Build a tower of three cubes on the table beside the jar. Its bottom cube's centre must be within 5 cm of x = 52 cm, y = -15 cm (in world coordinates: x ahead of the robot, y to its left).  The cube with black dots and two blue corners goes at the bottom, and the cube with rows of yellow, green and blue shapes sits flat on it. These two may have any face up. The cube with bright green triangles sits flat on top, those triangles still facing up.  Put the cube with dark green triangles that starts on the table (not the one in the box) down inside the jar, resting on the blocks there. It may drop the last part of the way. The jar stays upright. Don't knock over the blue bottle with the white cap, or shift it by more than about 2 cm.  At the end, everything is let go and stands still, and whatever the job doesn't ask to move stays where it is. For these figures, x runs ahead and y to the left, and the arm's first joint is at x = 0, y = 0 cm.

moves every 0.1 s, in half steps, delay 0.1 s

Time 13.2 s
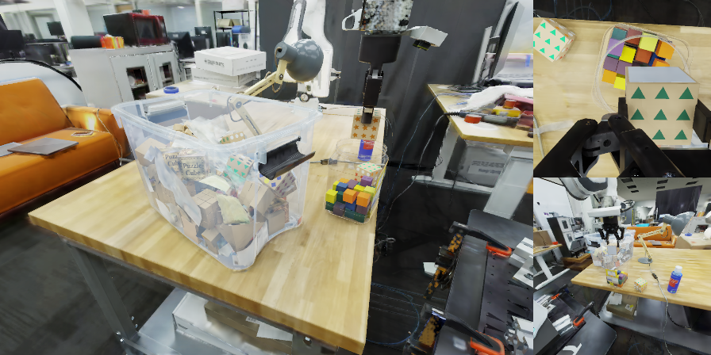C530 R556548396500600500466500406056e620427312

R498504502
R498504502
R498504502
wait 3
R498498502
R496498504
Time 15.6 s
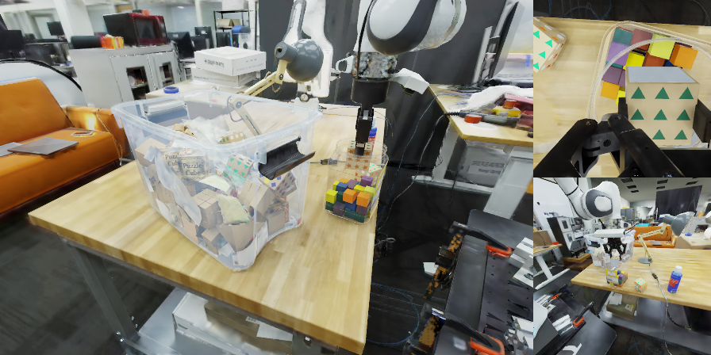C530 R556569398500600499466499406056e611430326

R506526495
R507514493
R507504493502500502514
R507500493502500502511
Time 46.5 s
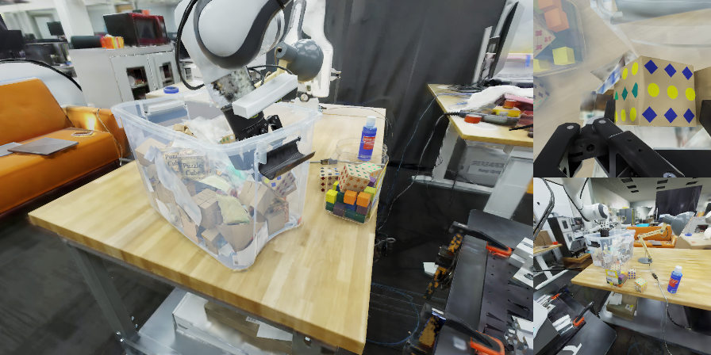C530 R502572379538592496432525432075e573454340

R518516498500502504460
R514514495498502504460
R516514496500502502460
R524516501500504500460
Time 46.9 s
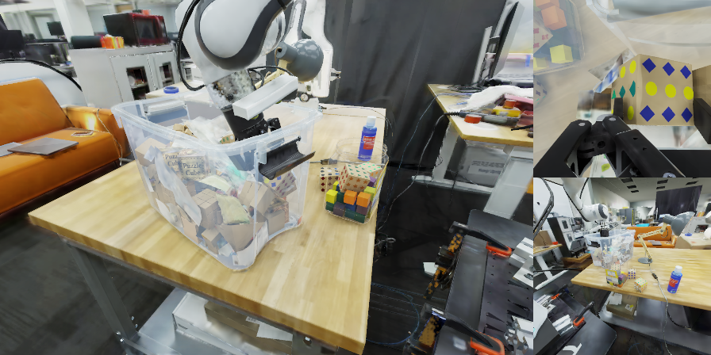C530 R501572378537593496432525431063e574454340

R524516501500504500460
R524516501500504500460
R524516501
R524516501
R524516501
R524516501
R524516501
R524516501
R524516501
R524516501
R524516501
R524516501
R524516501
R524516501
R514496503
R505476506
R495454507
R485432508
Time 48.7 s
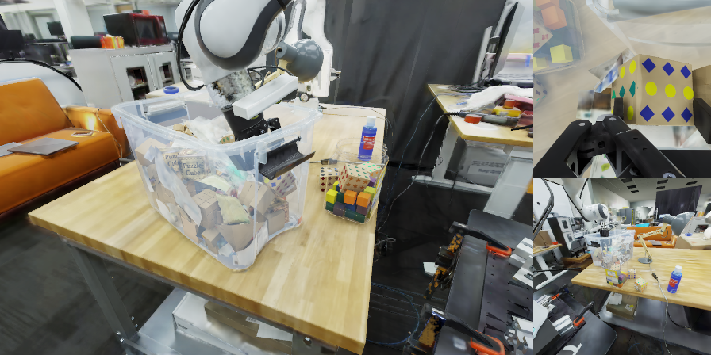C530 R501572379537593496432525431063e574454340

R477412506498504502490
R472400505496506504490
R478376498493510507490
R487358491487516509490
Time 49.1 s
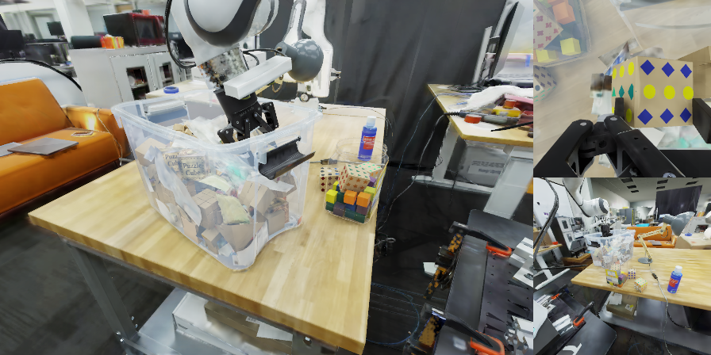C530 R497562382536593497430525433061e574453340

R493342491485522512490
R497332492484524516490
R509334505482526518490
R520340514480528518490
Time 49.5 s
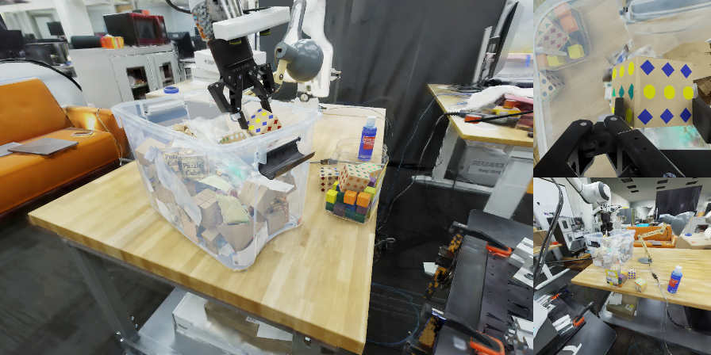C530 R494542383530595490423518439061e578449339

R535374528480528518490
R547406541480528518490
R553432547482526516490
R543456528483516512490
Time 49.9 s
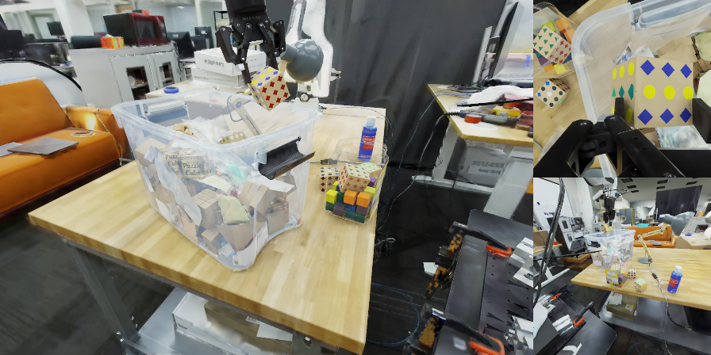C530 R498523391519596481414507450061e584445340

R545472529485514512490
R550480531485514512490
R559484540485516512490
R549484529487512511490
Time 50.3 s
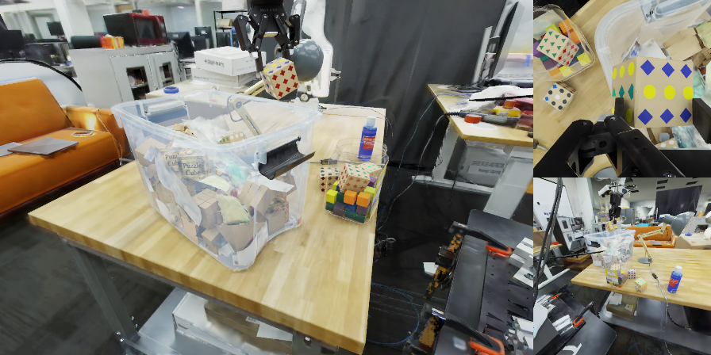C530 R504521399513596475409501458061e588444343

R553488531489512511490
R556494532489512511490
R562498538487514513490
R551498525489510513490
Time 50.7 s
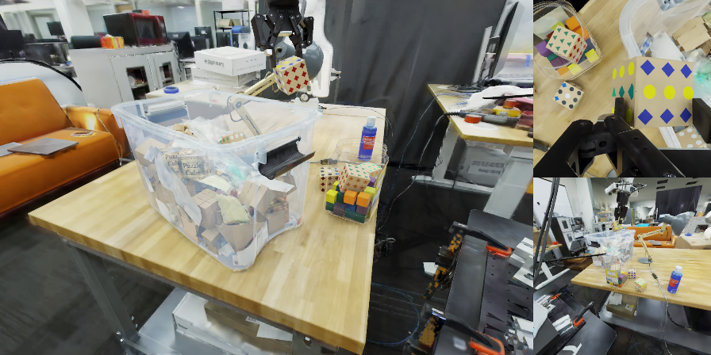C530 R511521408508595471407496464061e591444346

R552500531489512513490
R552502535491512513490
R555506544490514515490
R542504532492512515490
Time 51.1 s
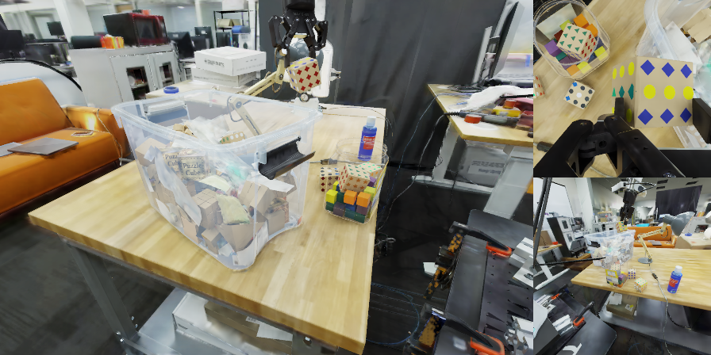C530 R520521416503594467405492469061e595444349

R540516536492514515490
R536528538492516517490
R539538546490518519490
R530532535492514517490
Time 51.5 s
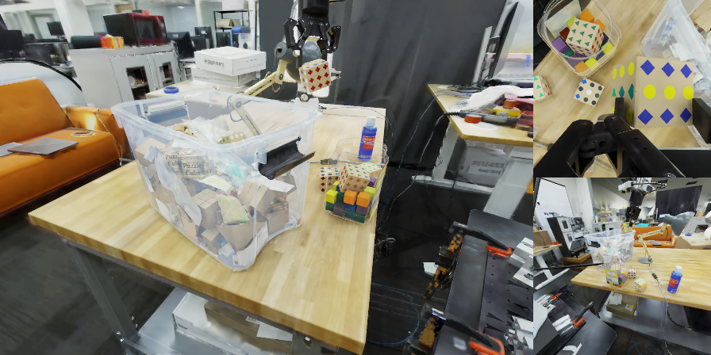C530 R527524423496593464404487476061e598445351

R528544533492516517490
R521554532492518517490
R521566532490520519490
R516552522492516517490
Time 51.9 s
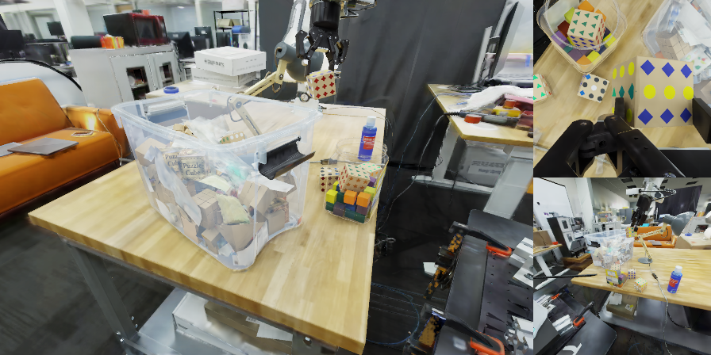C530 R533531430489591461403481484061e600447356

R512562517492516517490
R507568513494516517490
R503580510494518517490
R502562504494516515490
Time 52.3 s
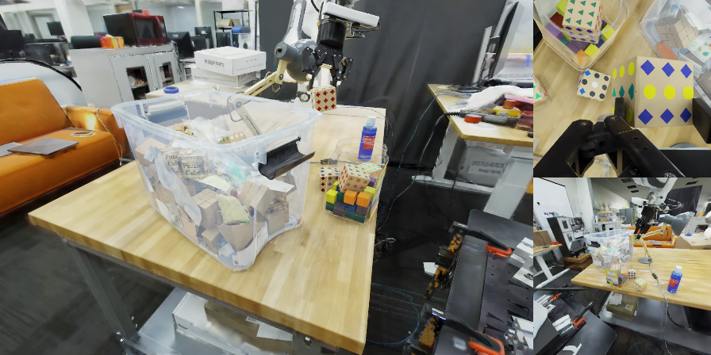C530 R536541434481589458403476492061e601450360

R500566500494516515490
R496570498494516515490
R496580496494518517490
R495564494495516515490
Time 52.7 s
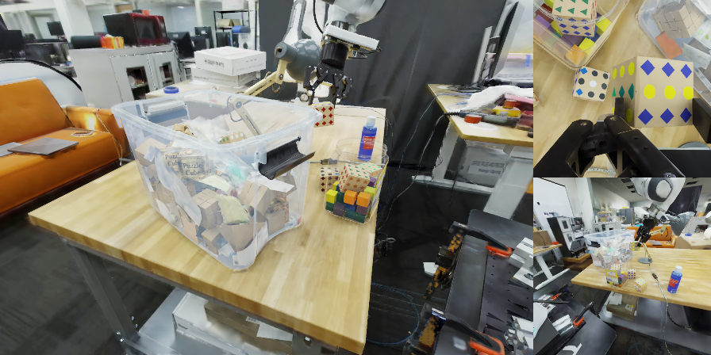C530 R537552435475586457404471499061e601453363

R495562494495514513490
R495554494495514513490
R493550495497514512490
R493544495497514512490
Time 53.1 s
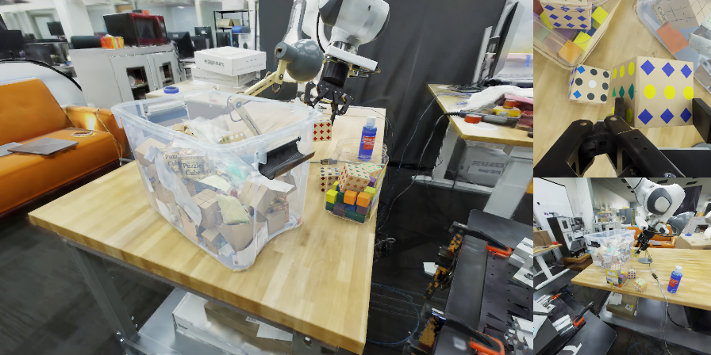C530 R537563435469584456405468505061e601456366

R493538495497512512490
R493524495497510510490
R493518495499510510490
R494514497499508508490
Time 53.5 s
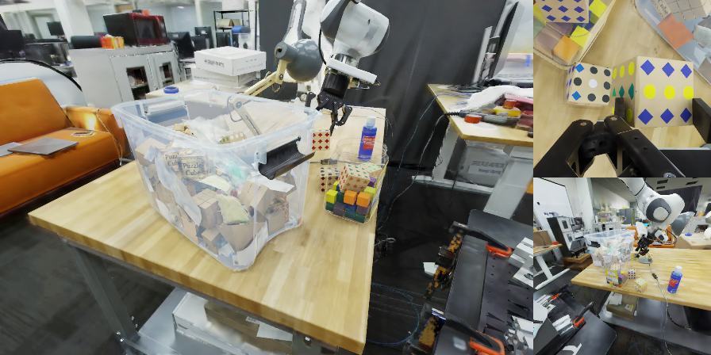C530 R537570435466583456406466509061e601458368

R493512495499508508490
R493512495499508508490
R493514495499508510490
R494514497499508510490
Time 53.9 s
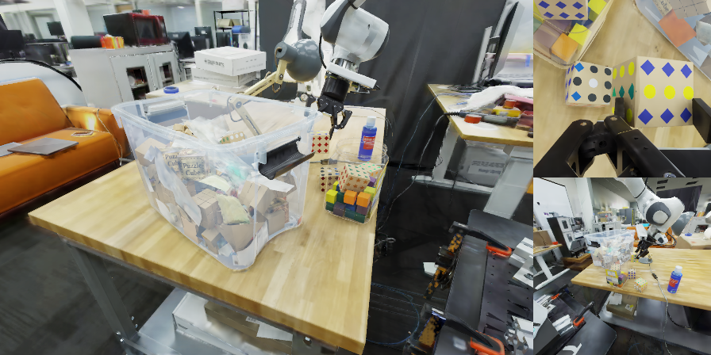C530 R537572435465582456407466511061e601459368

R496510496499508508490
R496504496501508508490
R494498497501506508490
R493494495501506508490
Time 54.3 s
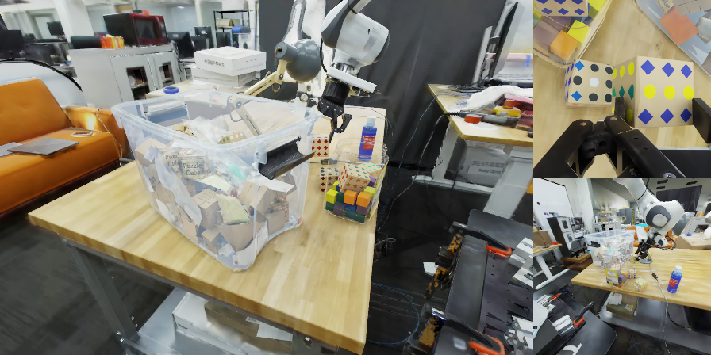C530 R537574435464582456407465512061e601460369

R493492495501506506490
R493492495501506506490
R497494494501504506490
R501492494
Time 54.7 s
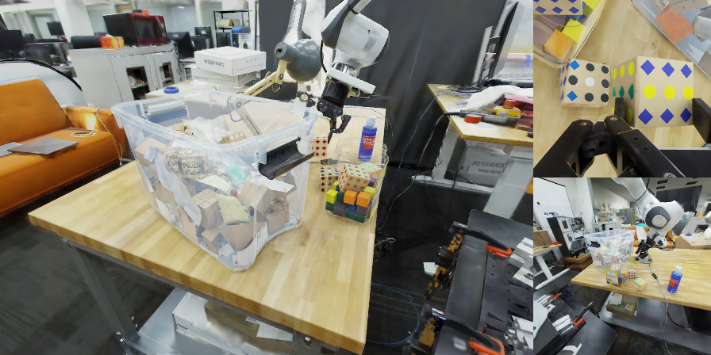C530 R536575435461581456408463513061e602460369

R503492494
R503490494
R502492496
R500494496
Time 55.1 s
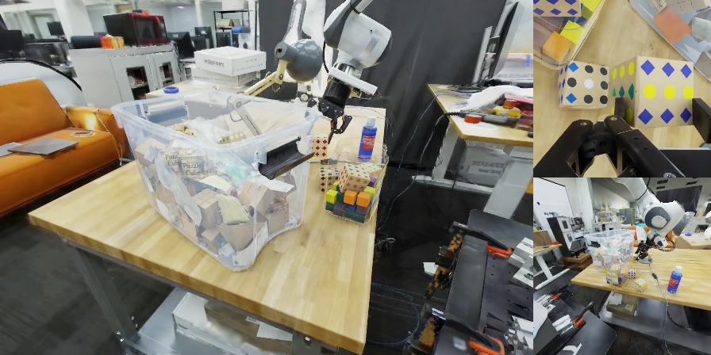C530 R536574435460580457409462514061e602459369

hold
hold
R500504502
R500504502
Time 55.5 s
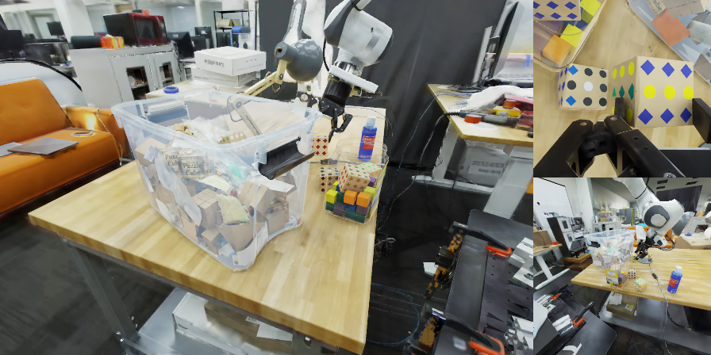C530 R536573434460581457409462514061e603458368

R498504504
R498504504
R498504504
R498504504
R498504504
R498504504
R498504504
R498504504
R498504504
R517512492506504495490
R538520482509506493490
R559526466515508490490
R575526450517508488490
R567516449515506490490
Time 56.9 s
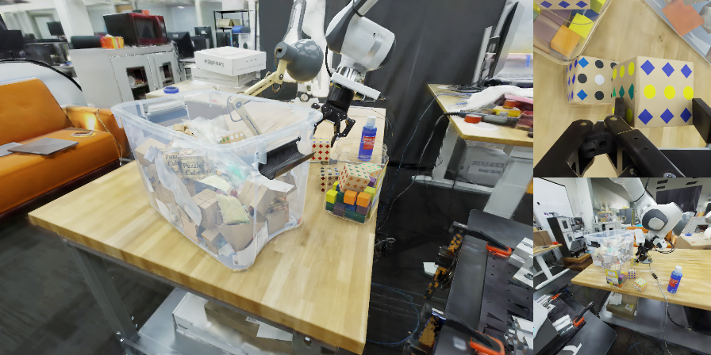C530 R540578435460584462408463515061e603457367

R551508452511504493490
R532506462506502497490
R519508472
R512514479
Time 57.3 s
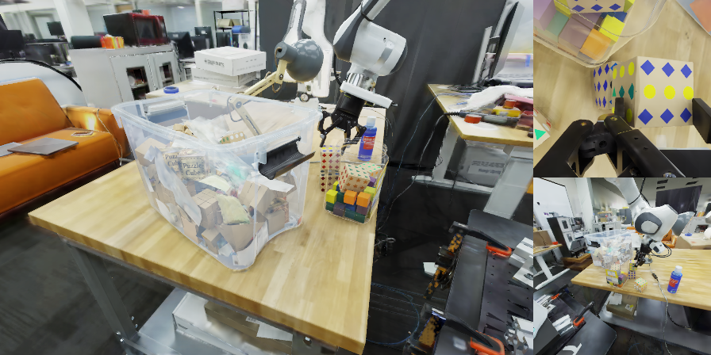C530 R546583431463587467407466515061e604453364

R508516483
R505520487
R503524490
R501518492
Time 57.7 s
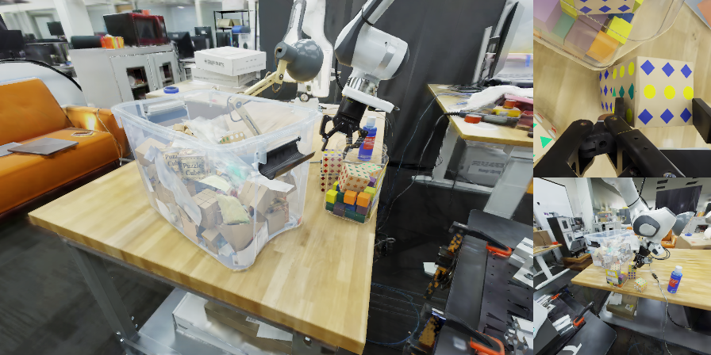C530 R547585429463587467407466516061e604453364

R501512492
R501508492
R501508492
R501508492502500500518
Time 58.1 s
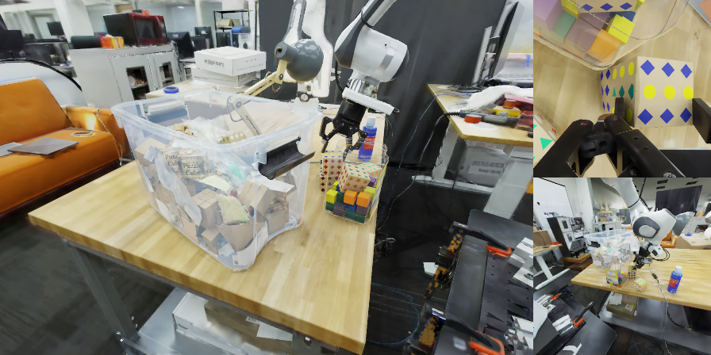C530 R547586429462587467407466516061e604453364

R501508492502500500518
R501508492502500500518
R501506492500500500511
hold
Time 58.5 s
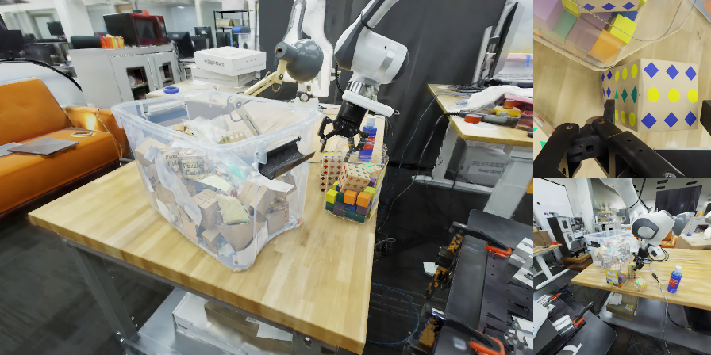C530 R547588428463587468407466515078e604453364

R500496500
R500494504
R500494502
R500494502
R500494502
R500494502
R498494502
R509472509
R518450518
R542440520506490495500
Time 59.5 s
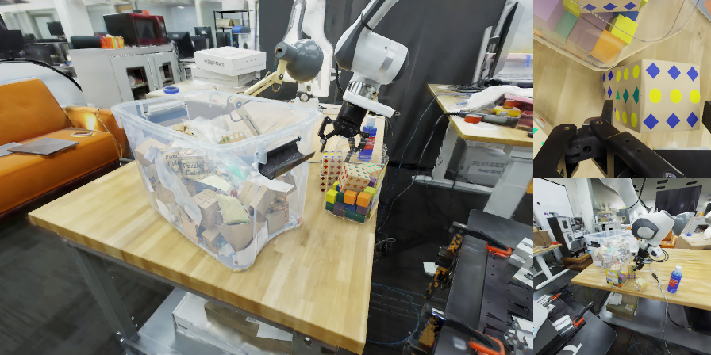C530 R548587429462587469407465516079e604453364

R564438513509480491500
R585454503515470486500
R594472492518464482500
R601488481522460480500
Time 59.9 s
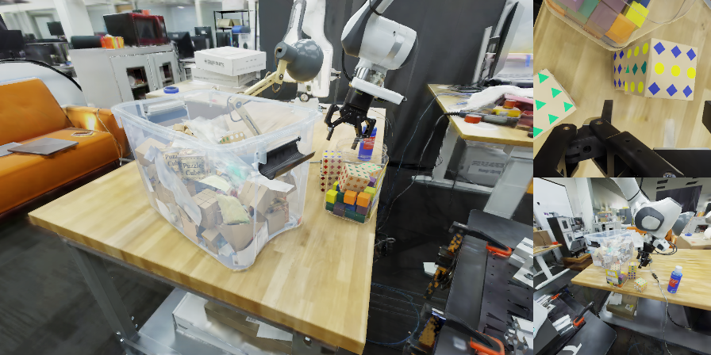C530 R555579434467590473406467506079e606449361

R602498479524458477500
R595506482528456477500
R587512483530456479500
R573524482530456479500
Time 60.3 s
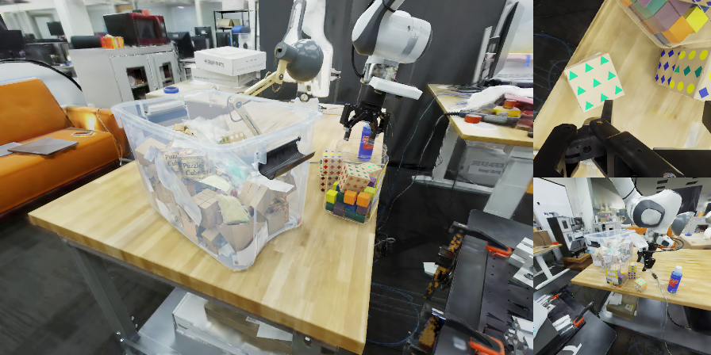C530 R568579434480596479404476483079e608445356

R561530484528458479500
R543526483520468484500
R529528487519472486500
R523526490515476488500
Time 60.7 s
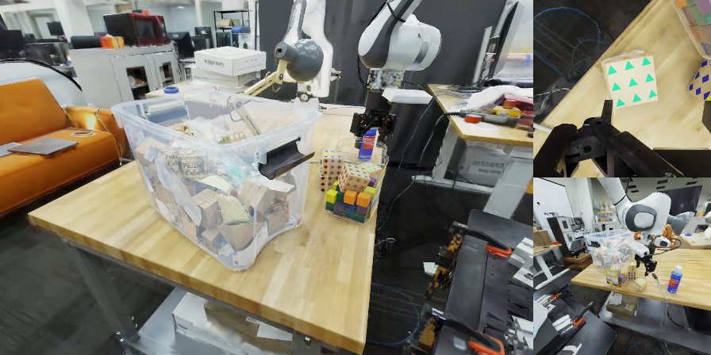C530 R576583433490599489407487465079e607443354

R519526492515478488500
R517524494513480489500
R515520494511484491500
R512520497509486491500
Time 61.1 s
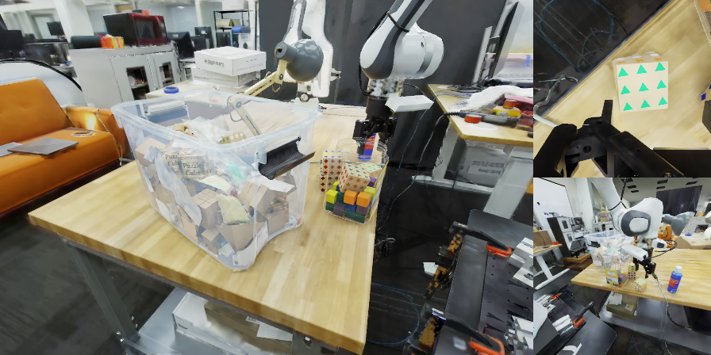C530 R578587432495600495410493456079e606443353

R510522497507486491500
R508524499507486491500
R508524499507488493500
R506522499505490493500
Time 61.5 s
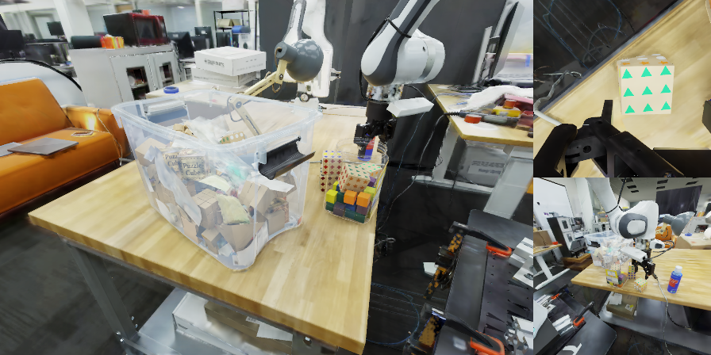C530 R578588432498600498413497452079e606443353

R508518499504492496500
R506514501502494496500
R506512503502494496500
R506512503502494496500
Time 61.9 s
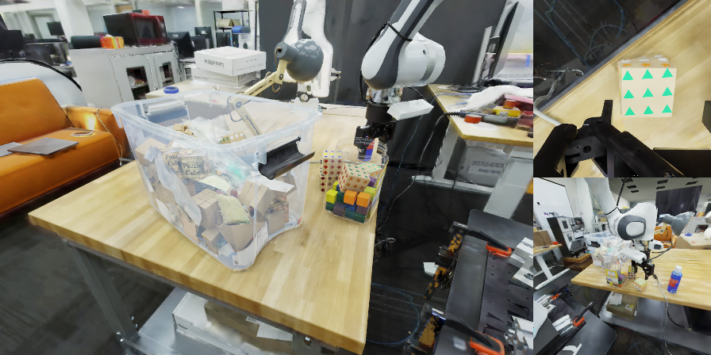C530 R578589432498600499413498450079e605443353

R506512503502494496500
R504510502
R502508502
R502504502
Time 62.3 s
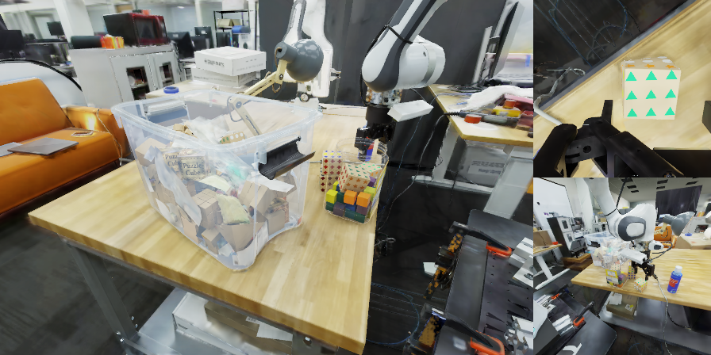C530 R579590432500600500415500448079e605444354

R500502502
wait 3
R500520500
R500540498
R502558498
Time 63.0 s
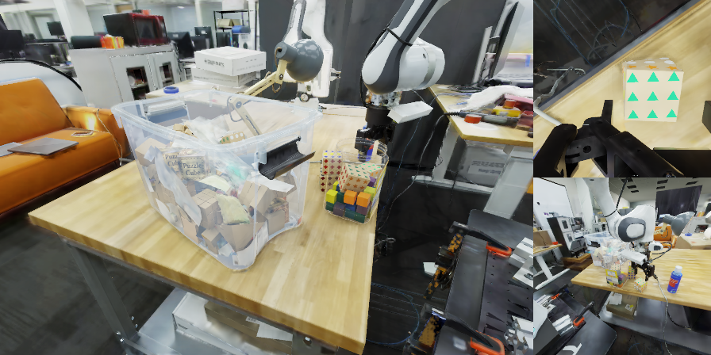C530 R579592432500600500415500447079e604444355

R502568496
R500560498
R496550500
R492530503
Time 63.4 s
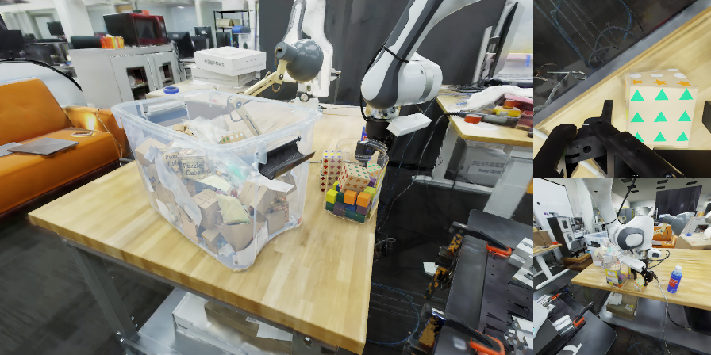C530 R581600431501600500415501447079e603448358

R490514505
R489504507
R491500507
R490500505498502504460
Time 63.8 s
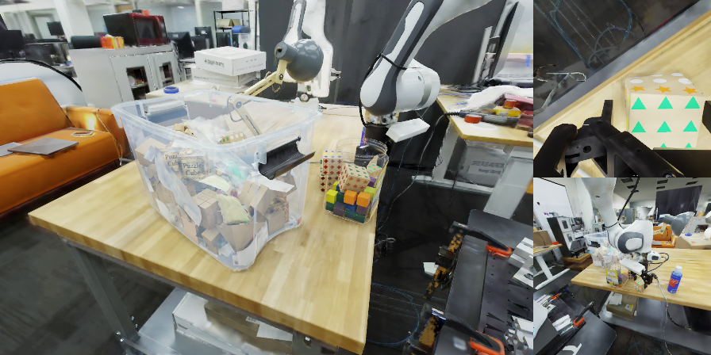C530 R580603431501600500415501447079e602450360

R494500503498502502460
R496502500498502502460
R498502498498502502460
R498502496498502500460
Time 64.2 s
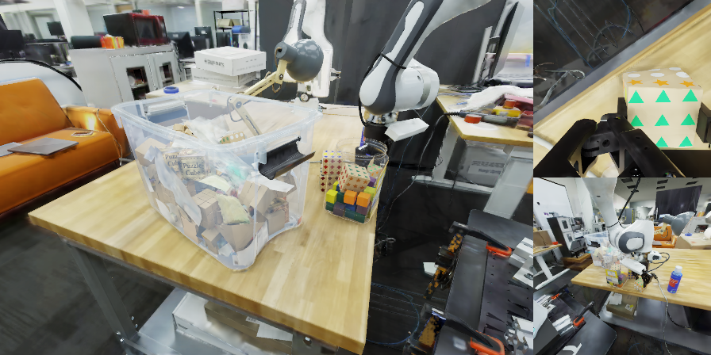C530 R580603432500600501415500448057e602450361

R498502496498500500460
R497502494498500500460
R497502494498500500460
R497502494
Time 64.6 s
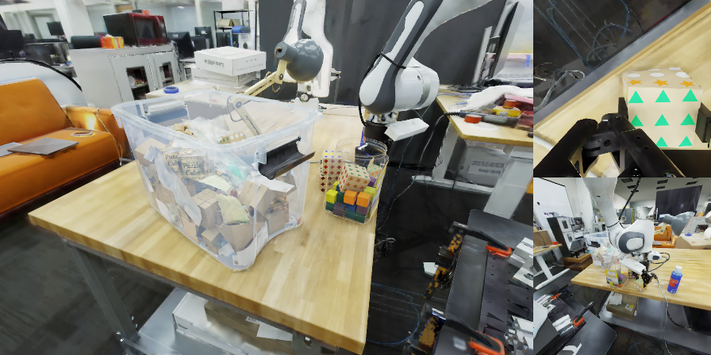C530 R580603432500600501414500448056e603450361

R497502494
R497502494
R500502496
R500474496498506500490
R500444496498514500490
R500396496500526500490
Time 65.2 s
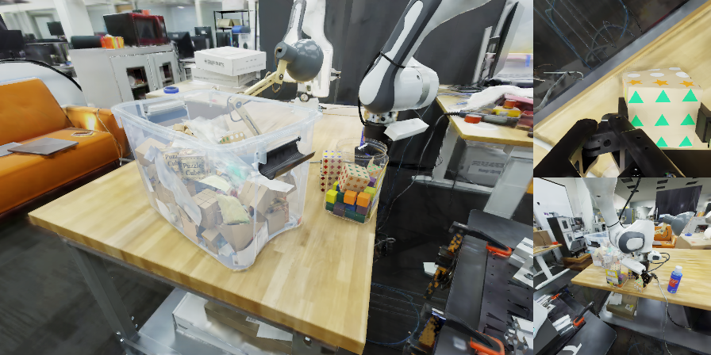C530 R579603432499600500414499449056e603449360

R502350500502536498490
R502316500504544498490
R506348495504534500490
R507348491504536498490
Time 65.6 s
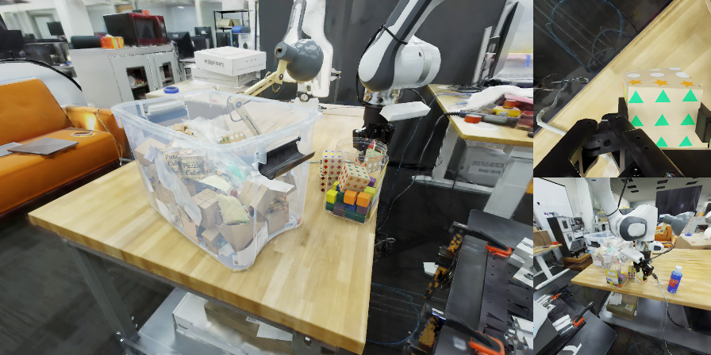C530 R577588433499600498407499463056e604444353

R480374484504544498490
R450388481504552496490
R426418484504546496490
R416446489503540494490
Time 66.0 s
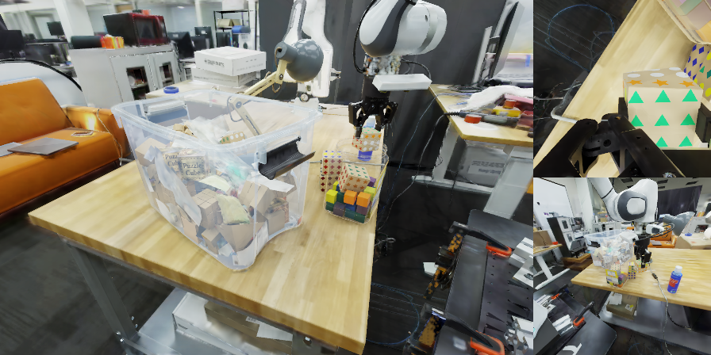C530 R571571431497600498402497483056e607437344

R421470494503534494490
R448484501503528494490
R453490509505526493490
R457494513505524493490
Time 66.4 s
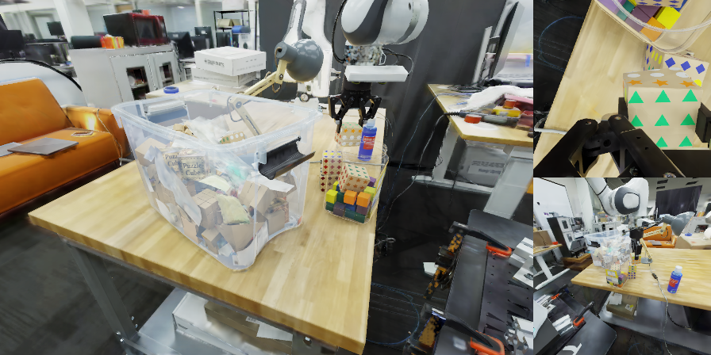C530 R556567428497600498400497498056e604437341

R457494515505522493490
R459492514503520494490
R467492515503516494490
R482490516503514494490
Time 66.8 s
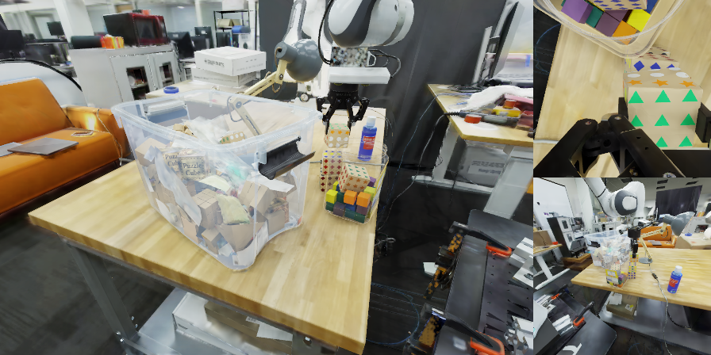C530 R548568427497600498400497507056e600438342

R488490517505512493490
R494490517505510493490
R494488515505510493490
R494488515505510493490
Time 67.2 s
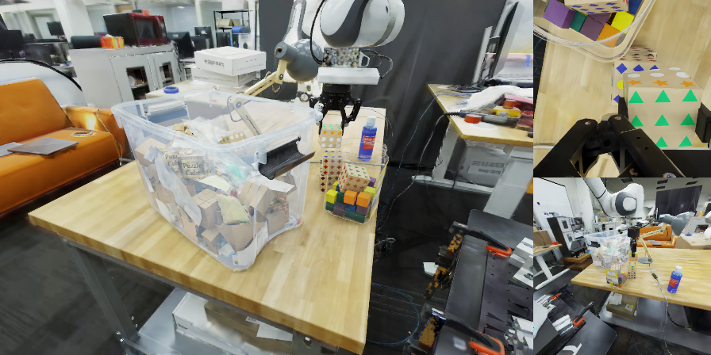C530 R543568427497600498401497512056e598439343

R494488515505510493490
R494488515505510493490
R498490516505508493490
R504490516505506493490
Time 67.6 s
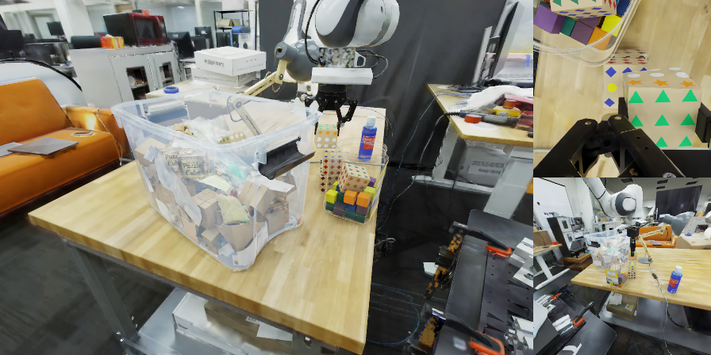C530 R540568427497600498401498515056e597440343

R510490517505504493490
R514488517505504493490
R514488517505504493490
R516486516505504493490
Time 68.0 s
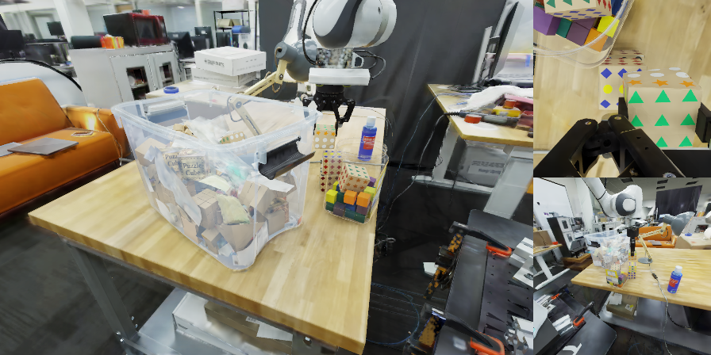C530 R540568427498600498401498516056e597440343

R514488515504502496490
R511492509
R509494505
R506496501
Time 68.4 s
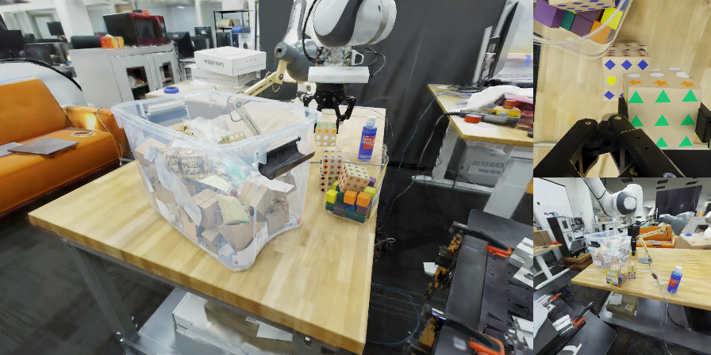C530 R541567429500600500401500517056e597440343

R504498498
R502498498
R500498496
R500498496
R500498498
R500498498
R500498498
R500498498
R500498498
R502498496
R502498498
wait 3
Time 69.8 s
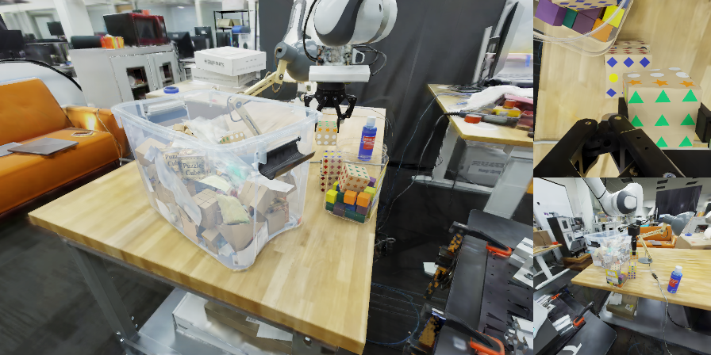C530 R541566430500600500401500517056e597440343

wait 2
R517512488
R534524478
R540532476
R538534480502500500490
R523532492
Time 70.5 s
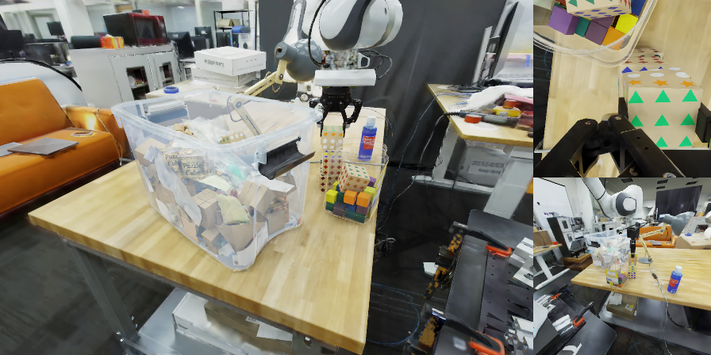C530 R546569426502600498402502518056e598440343

R510530499504498504490
R503528506506498503490
R499532506504498504490
R497528506
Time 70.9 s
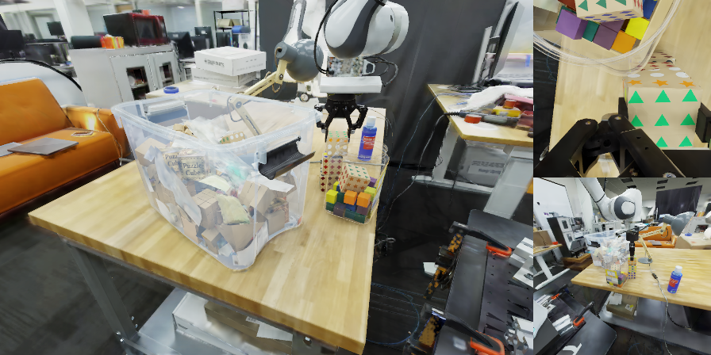C530 R548573425502600498402502518056e598439343

R495524507
R495522509
R493520509
R493518509502498502523
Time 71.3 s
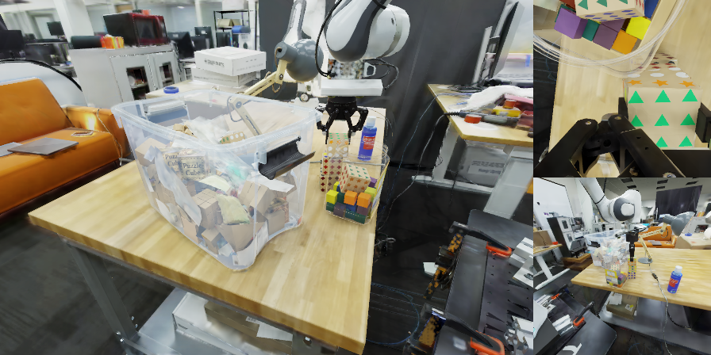C530 R549574424501600498402502518056e598440343

R493512509502498502523
R495510507502500502523
R497506506500500502516
R496502504500500502508
